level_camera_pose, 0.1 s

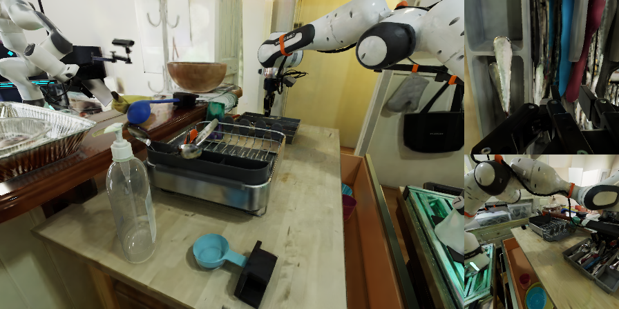R 181 302 1061, -3 100 2, -36 1 -93, 28. Camera 387, 1 45 90, 100 -3 0
R545575515497600502464501407028

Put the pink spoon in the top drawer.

R545576514497600502464501407028
